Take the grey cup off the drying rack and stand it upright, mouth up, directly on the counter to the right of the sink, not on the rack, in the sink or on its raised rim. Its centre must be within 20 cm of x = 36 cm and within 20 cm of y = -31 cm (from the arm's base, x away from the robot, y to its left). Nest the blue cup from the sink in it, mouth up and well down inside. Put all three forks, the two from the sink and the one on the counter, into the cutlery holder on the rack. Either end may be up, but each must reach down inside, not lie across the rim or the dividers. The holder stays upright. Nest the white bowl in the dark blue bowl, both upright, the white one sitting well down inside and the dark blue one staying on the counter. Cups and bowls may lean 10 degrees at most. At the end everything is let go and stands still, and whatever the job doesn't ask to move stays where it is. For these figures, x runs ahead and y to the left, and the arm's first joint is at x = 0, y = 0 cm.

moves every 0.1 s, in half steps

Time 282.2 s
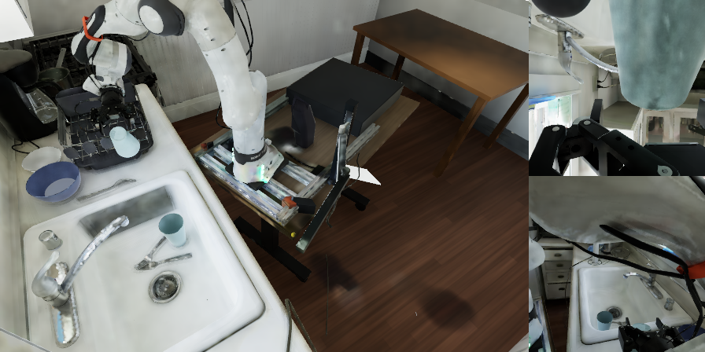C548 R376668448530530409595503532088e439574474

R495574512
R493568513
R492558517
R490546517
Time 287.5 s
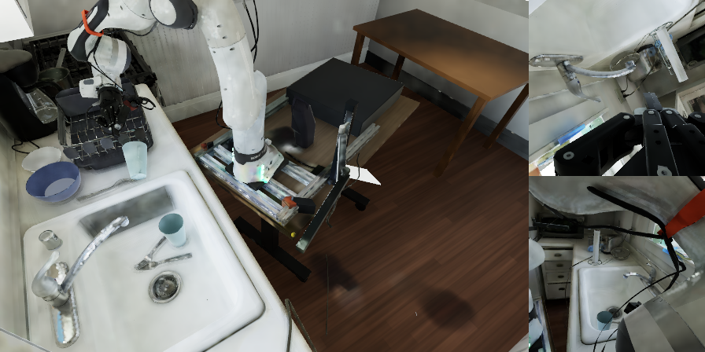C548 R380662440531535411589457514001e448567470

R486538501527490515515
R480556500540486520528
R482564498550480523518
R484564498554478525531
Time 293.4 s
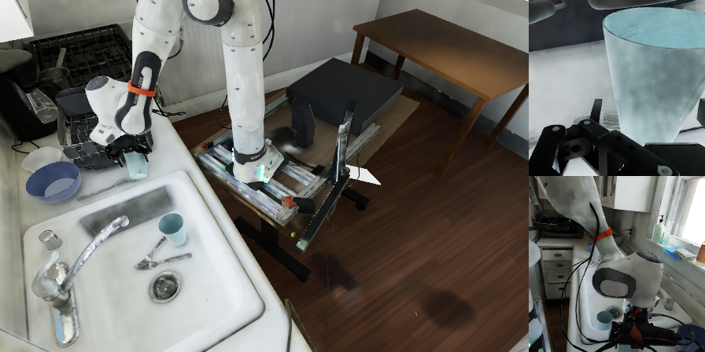C548 R380706450500600504595499530088e464561458

R504524500
R502512500
R502504500
hold
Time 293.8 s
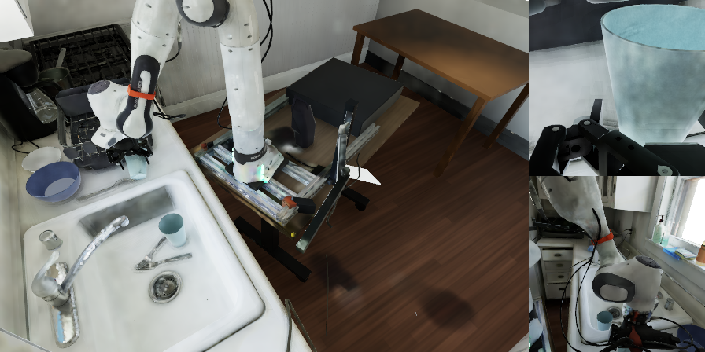C548 R380709450500600504595499530088e462561457

hold
hold
R504500500498498500460
R504500500498498500460
R504500498498498500460
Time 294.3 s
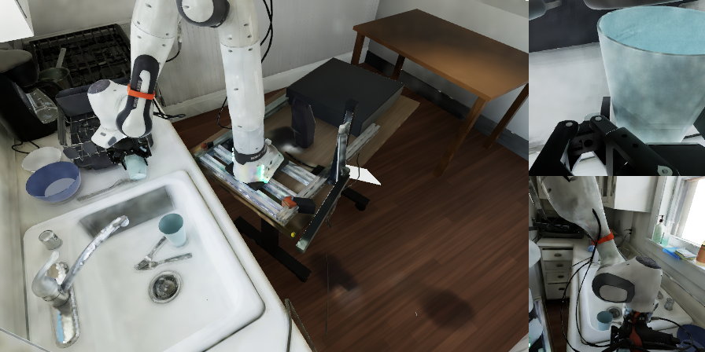C548 R380709450500600503595499530072e462561457

R504500498498500500460
R504502498500500500460
R504502498500500500460
R504502498500500500460
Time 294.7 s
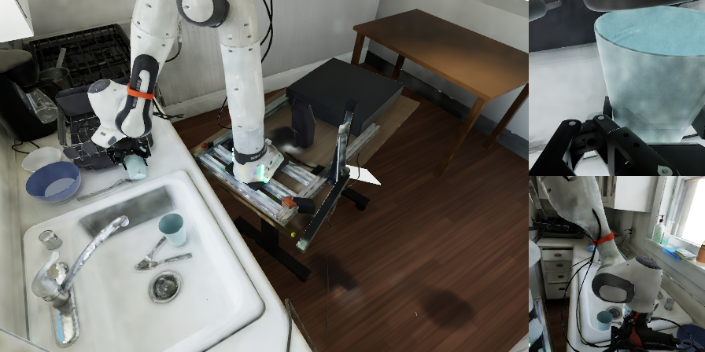C548 R380709450500600503595499530070e462561457

R504502498
R504502498
R504502498
R504502498
R507476489
R512452479
R522432458516498505490
R534416441529498511490
R548414440543498516490
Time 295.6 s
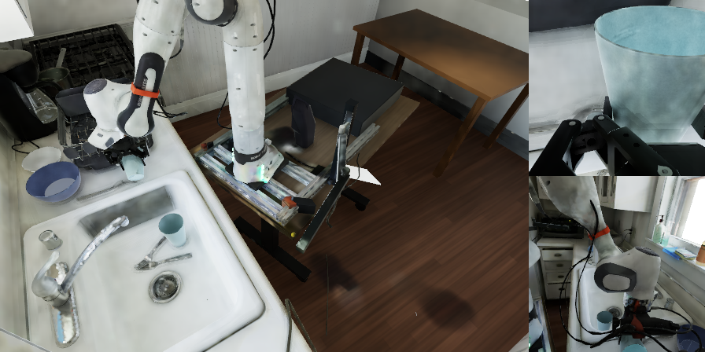C548 R381703444497600509594500533070e468560456

R557420451550500521490
R560436486554500523490
R557448517556502523490
R554458545556502525490
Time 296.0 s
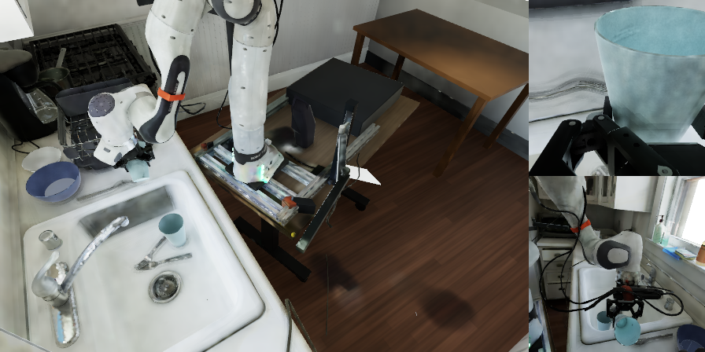C548 R389696438489595529593499536070e478558454

R551464559556502527490
R548470569556500527490
R545470575555500529490
R541472578555500531490
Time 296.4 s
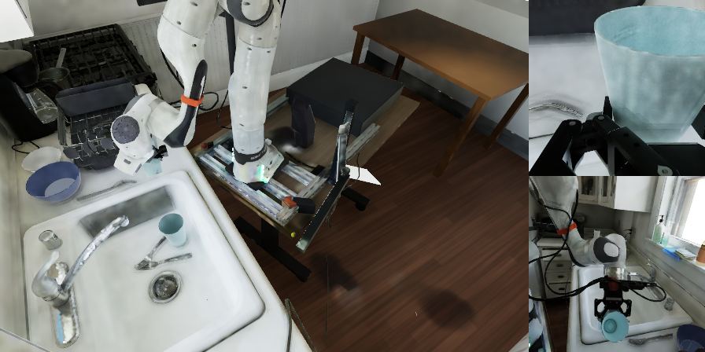C548 R399695446480582554592497538070e485558452

R535472578555498531490
R527474575555498533490
R518478568553496533490
R503480549540498528490
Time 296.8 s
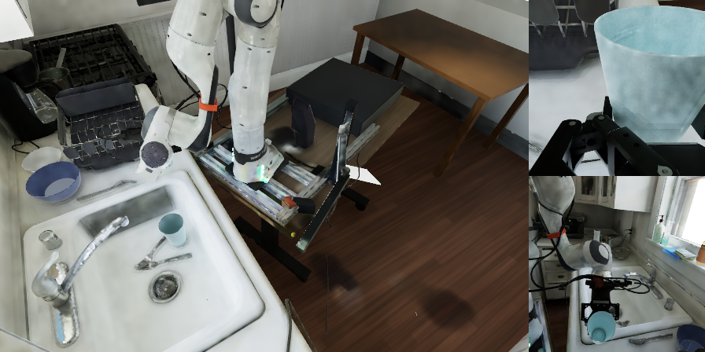C548 R405694455472565571592497539070e486558450

R494490540536498525490
R487492535534498523490
R483496533534498523490
R482498518524498520490
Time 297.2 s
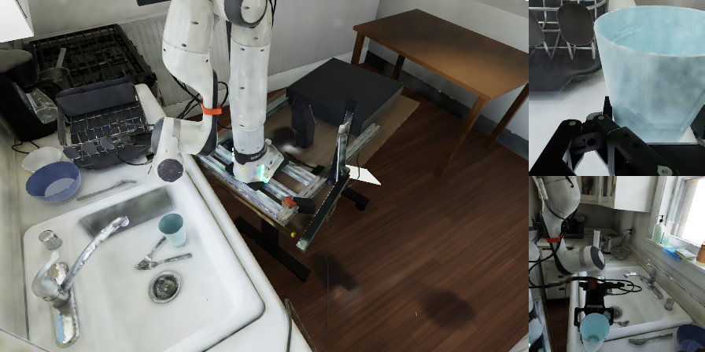C548 R408694462467550580591496540070e479559448

R477498512520498518490
R473496507518498518490
R469492507520496520490
R471494505518496520490
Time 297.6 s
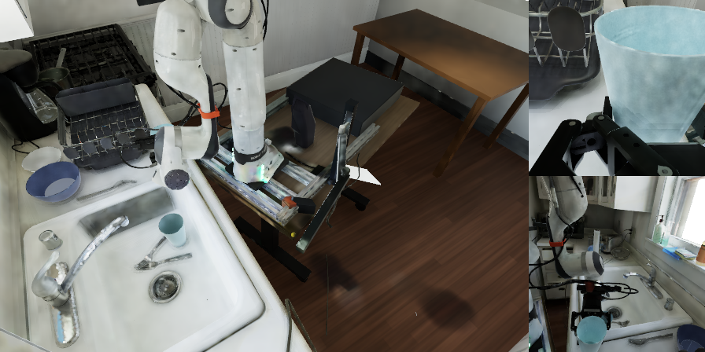C548 R410695466465539585591495541070e469561446

R472496503516496520490
R472496501516496520490
R470494495512496517490
R471492489506496517490
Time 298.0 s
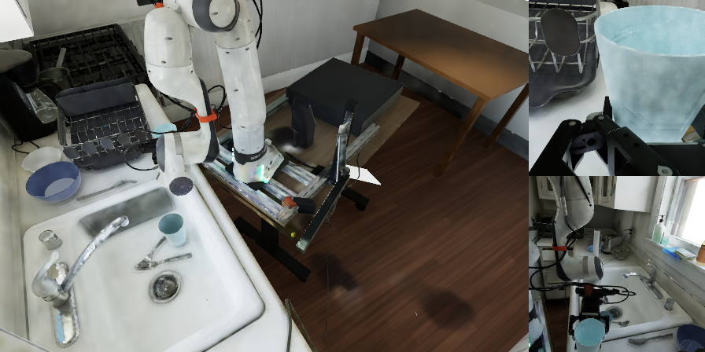C548 R410696468464533587591494540070e462563445

R469490485502496516490
R467484485502496516490
R467482485502494516490
R467482487502494516490
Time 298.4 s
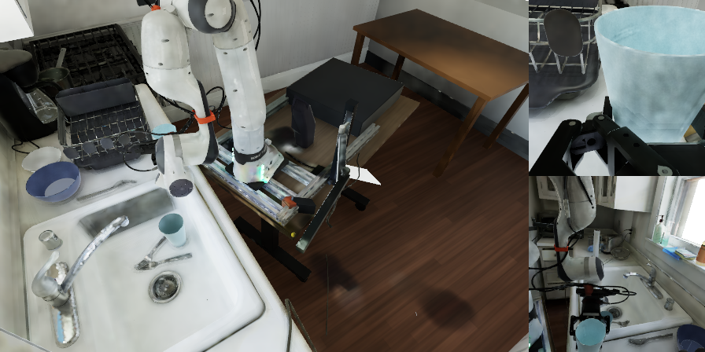C548 R409696467463531587591496541070e459564444

R475488488501496512490
R485494491501498508490
R492498495
hold
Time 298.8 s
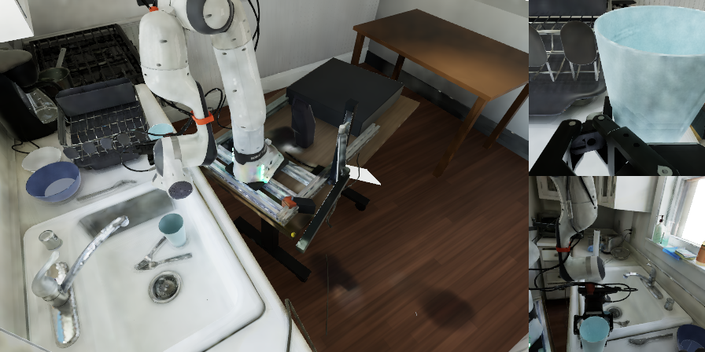C548 R406695466460529587591500542070e458564444

hold
hold
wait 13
R504526504
R506554505
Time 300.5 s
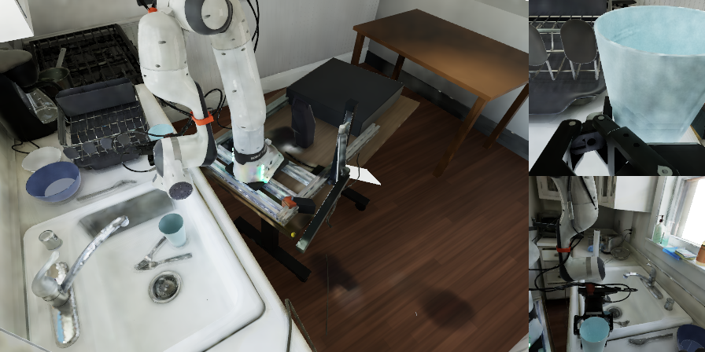C548 R406696466460529587591500542070e457565444

R506562505
R506564505
R502550500
R498536496
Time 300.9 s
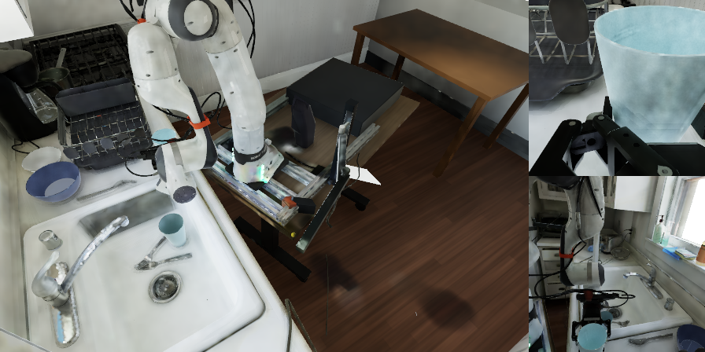C548 R407702467460529587590499543070e449568443

R497524494
R497516494
R496512496498500502518
R498512496498500502518
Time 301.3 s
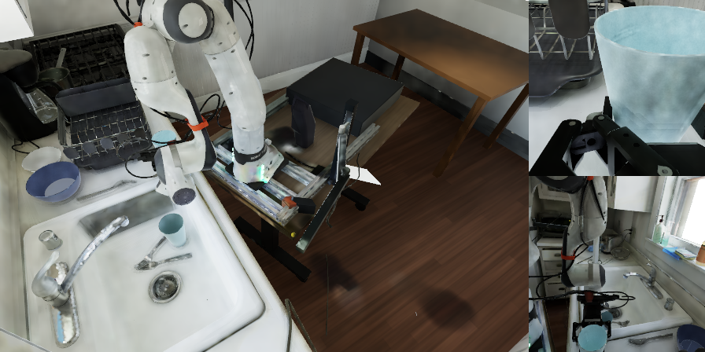C548 R407703467460529587591498542070e447570443

R498512496498500502518
R500512496498500502511
R500510496
R500506498
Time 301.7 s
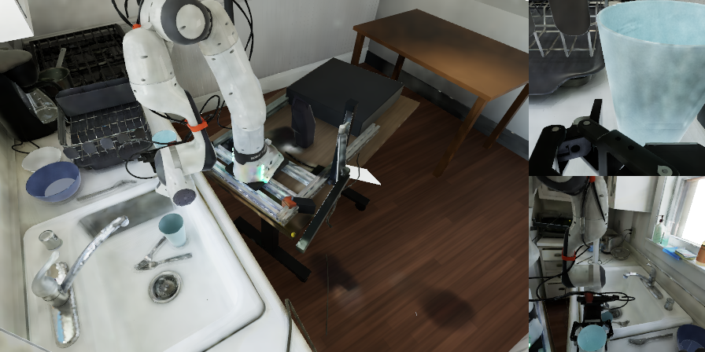C548 R407705467460529587591500542088e445571443

hold
hold
hold
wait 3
R518476463
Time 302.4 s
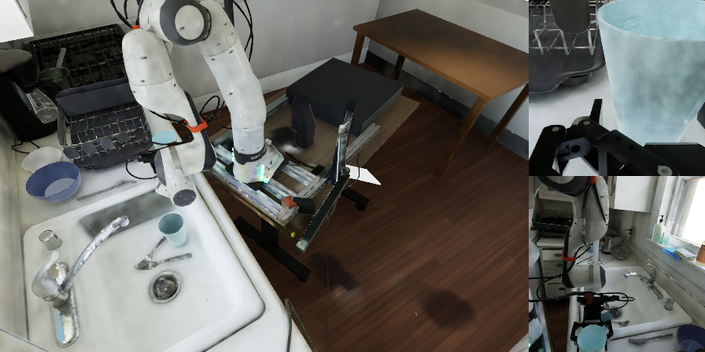C548 R407705466460529587591500542088e446571442

R533452427
R541444405494508503495
R540438401487514507495
R528448414481524510489
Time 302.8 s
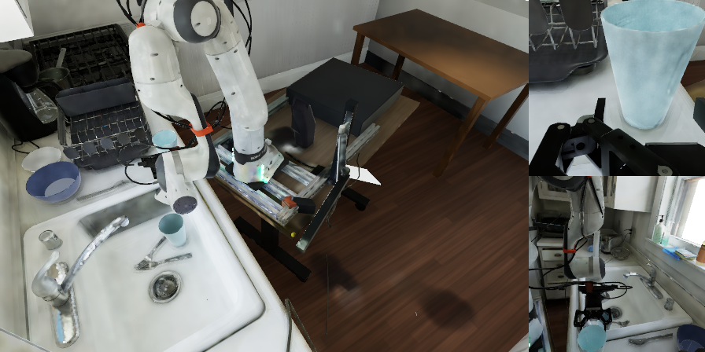C548 R412701454462533586592505539082e451568439

R519460429475532512493
R514474437469538511487
R514486437465540513493
R516490437462540515487
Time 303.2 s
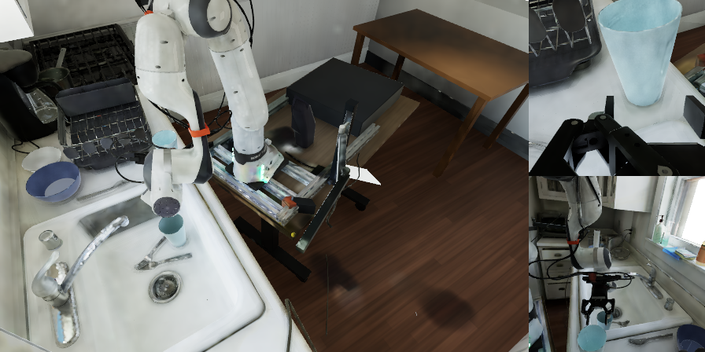C548 R413697443473543586596517522067e458565440

R518492437462542517493
R518494437462542517488
R516496437462542517494
R516498437462542517488
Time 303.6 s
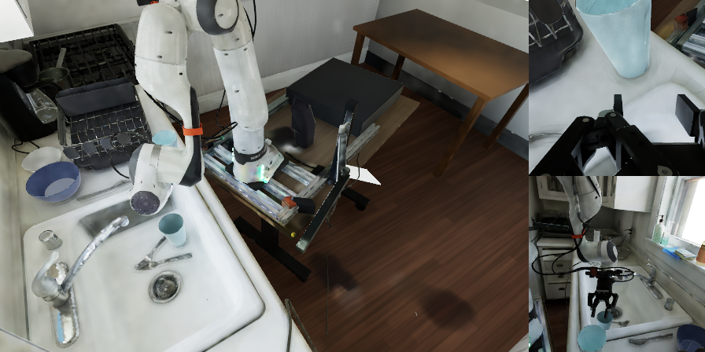C548 R414697435483554582597526502054e461564441

R516502437462542517493
R516506437462542517487
R516510437462542519493
R514514439462542517494
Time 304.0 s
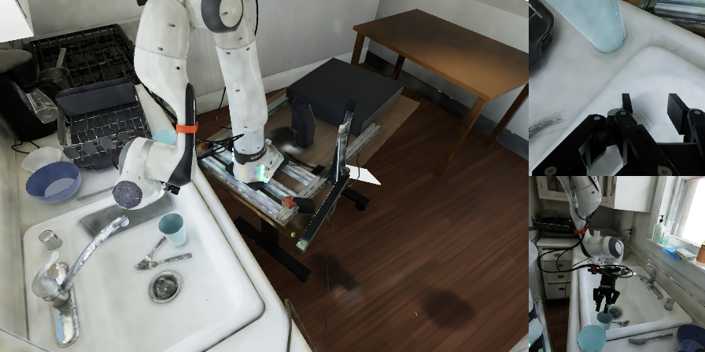C548 R416699425493568573592533478040e464563442

R514520441463544513500
R513528443465546511500
R511536445465546511500
R509544445465546509500
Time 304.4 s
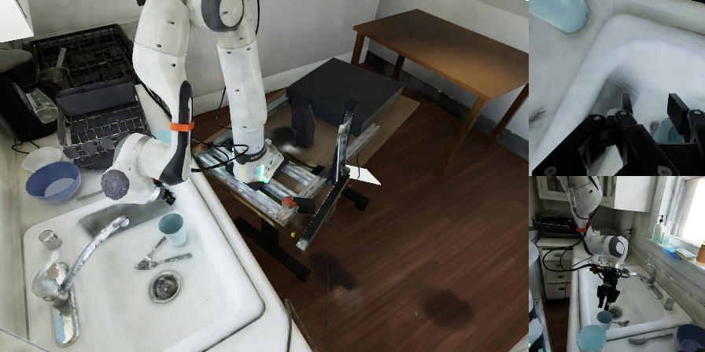C548 R417703415502581559581533452040e464562443

R511552445465546509500
R515558445463546509500
R519562446465546509500
R523560446465542513500
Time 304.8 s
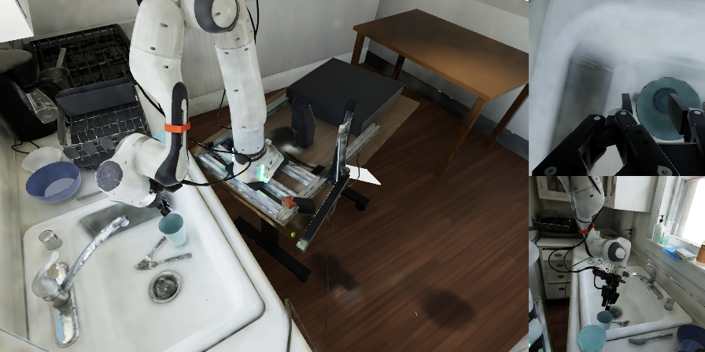C548 R417711406507590542567527431040e461563443

R523556444466540517500
R525550446468536519500
R524542454472532519500
R522534464476528518500
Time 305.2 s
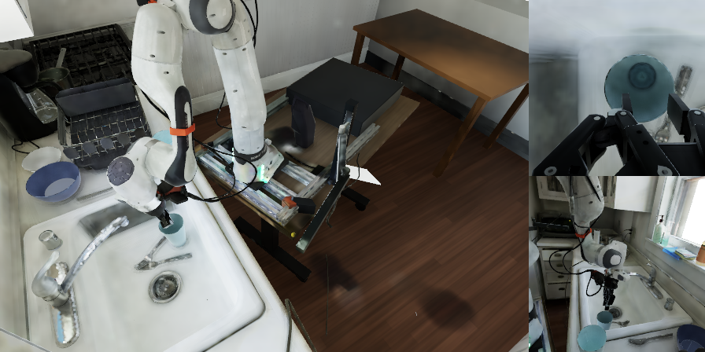C548 R419717398504596528553521418040e459564443

R516522477485518513500
R514518483487514511500
R510516483489512509500
R509516485489512509500
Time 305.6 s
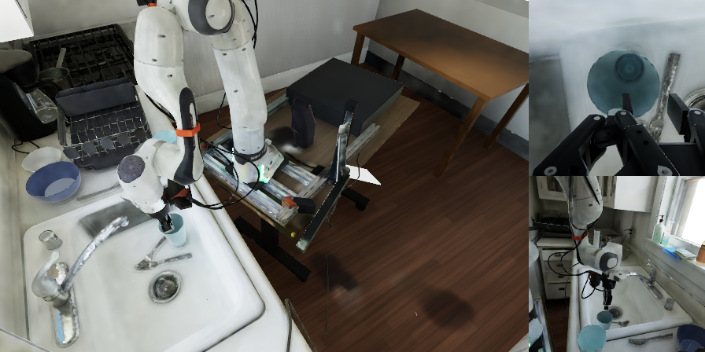C548 R420721394500598519543517411040e459564443

R511516485491510507500
R511516487491510507500
R511514485491508507500
R511514487491508507500
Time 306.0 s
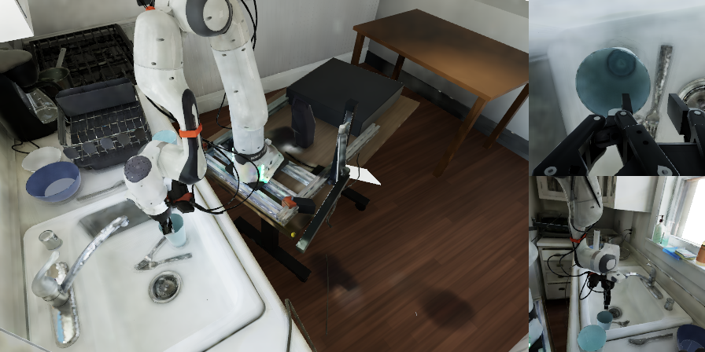C548 R421722392496599515538515409040e457565442

R511512491494506503500
R508508497496504502500
R506506501
R506504501
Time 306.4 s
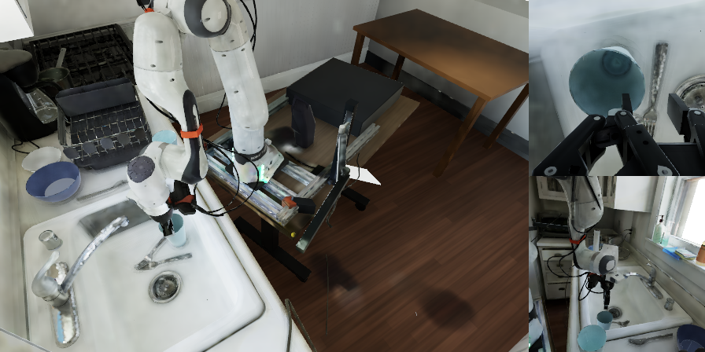C548 R421723391496599513536514408040e457565442

R506502501
R508502501
R506502503
R504502502
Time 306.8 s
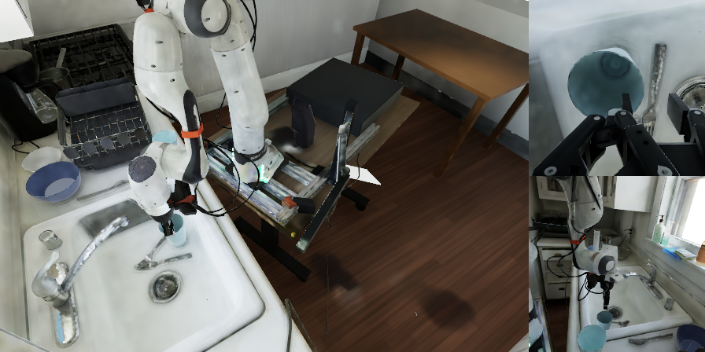C548 R422723391496599513536513408040e457565442

hold
hold
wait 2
R497528506
R495558510
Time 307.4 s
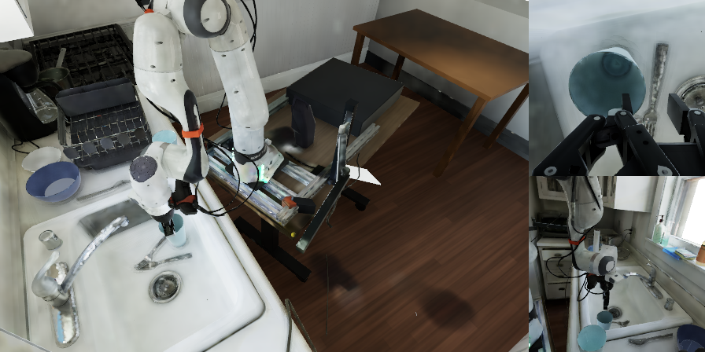C548 R422724391495599513536514408040e456565442

R497558508
R500556502
R496546496
R491532489
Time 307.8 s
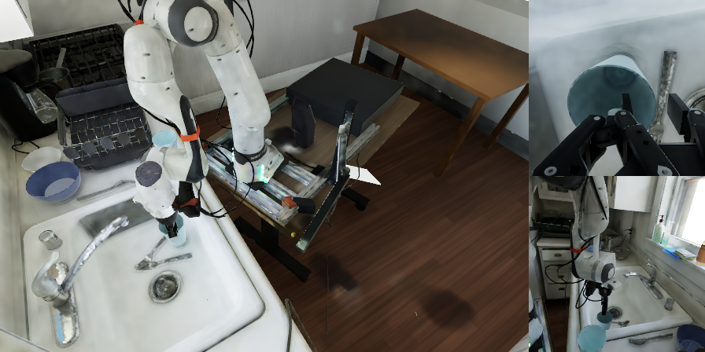C548 R422732394495599513536514408040e449569439

R489522489
R489514489
R489510489
R491506491
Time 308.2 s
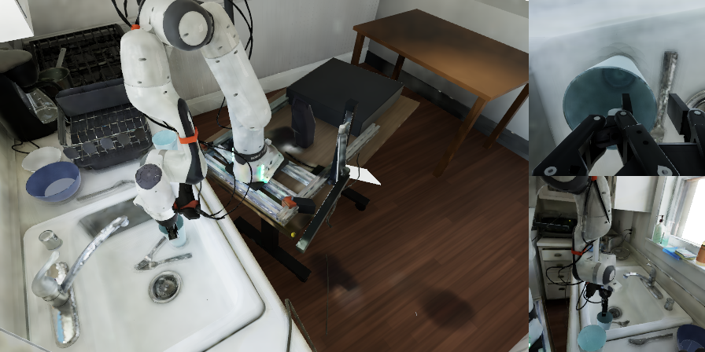C548 R422734394496599513536513408040e447571438

R491504491
R491504491500500500460
R491504491500500500460
R493504493500500500463
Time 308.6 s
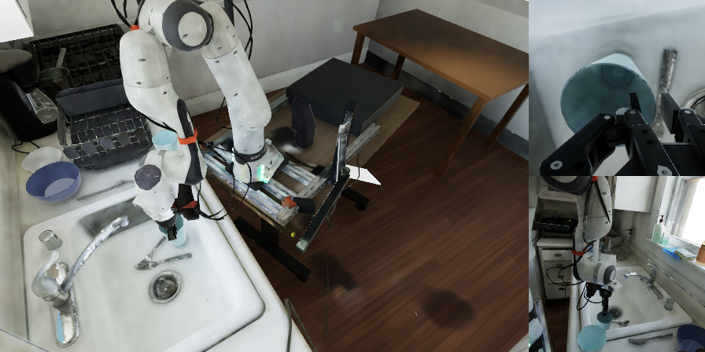C548 R421734393495599512536513408021e446571438

R496504496502500500474
R498502500502500500484
R500500502502500500495
hold
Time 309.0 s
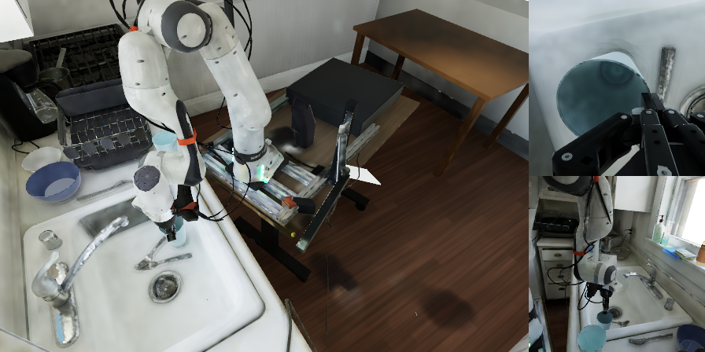C548 R421734392495599512536513408003e446572437

hold
hold
hold
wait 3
R500454502500506500497
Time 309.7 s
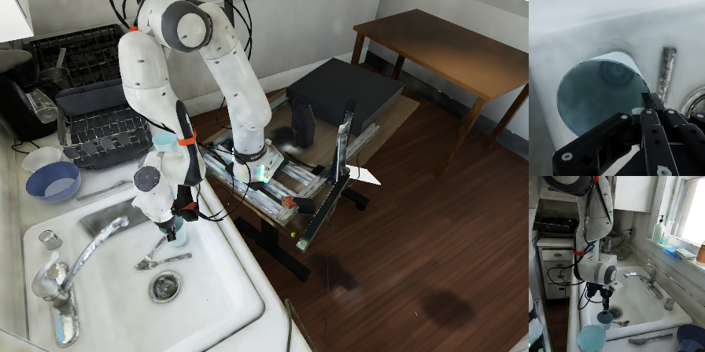C548 R421734392495599513536514408003e446572437

R502406502500512500497
R500362502500514500497
R497330512500512504497
R496362526501506508497
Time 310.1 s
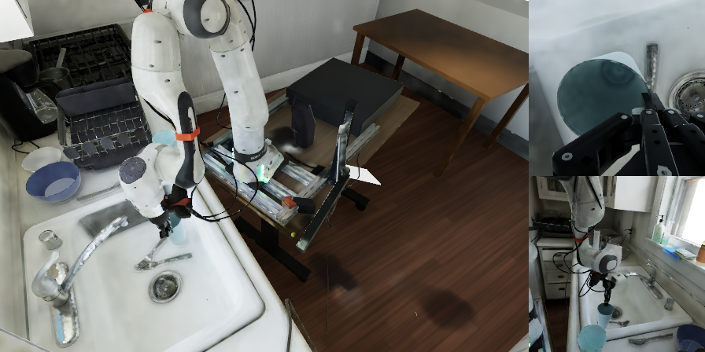C548 R421720388501599512527512405003e459565442

R496362542501506510497
R497364552501508508497
R492356562501514506497
R486344565499516508497
